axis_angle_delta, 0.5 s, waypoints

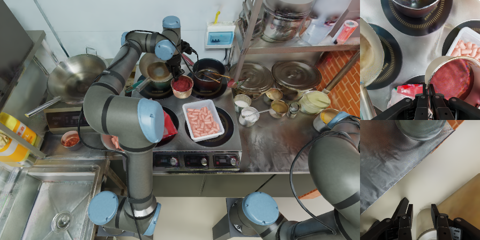R 188 -740 286, -1 0 -100, -64 -76 0, 35. L 642 31 387, -5 -4 -100, -73 -68 6, 5. Camera -148 -10 1183, 55 2 -84, 1 -100 -2

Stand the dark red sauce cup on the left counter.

right position: 0.0 0.0 0.0; gripper: 3.5
left position: -1.8 22.0 1.0; rotation: -0.02 -0.02 1.00 5.9; gripper: 0.0
